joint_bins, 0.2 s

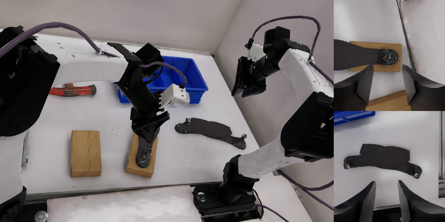R joints -18 73 70 -57 -4 -8, 270 -380 205, 47 -8 -88, -16 -99 0, 36. L joints -55 97 76 -41 37 38, 150 -56 152, -29 -65 -70, -95 27 15, 46. Camera -267 192 715, 61 -39 -69, -25 -92 30

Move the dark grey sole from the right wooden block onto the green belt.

128 128 128 128 128 128 105 126 129 124 134 128 127 135
